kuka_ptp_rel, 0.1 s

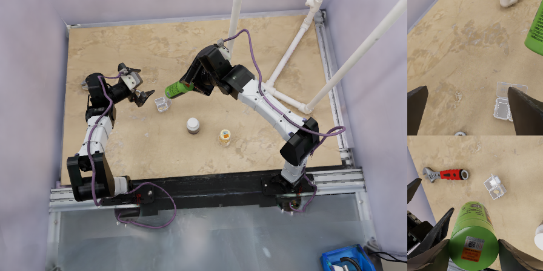R joints 41 103 102 -46 -2 70, 338 44 247, 48 48 -73, -29 -70 -65, 49. L joints 4 82 47 10 56 34, 385 204 185, 57 -79 -24, -82 -53 -22, 86. Camera -123 19 1215, 27 -1 -96, -6 -100 -1

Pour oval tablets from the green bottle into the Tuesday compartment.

R: PTP_REL {A1 1.50, A2 2.05, A3 3.16, A4 -1.82, A5 1.28, A6 -0.61}
R: GRIP(5.4)
L: PTP_REL {A1 0.00, A2 0.05, A3 0.03, A4 0.03, A5 0.03, A6 0.00}
L: GRIP(86.6)
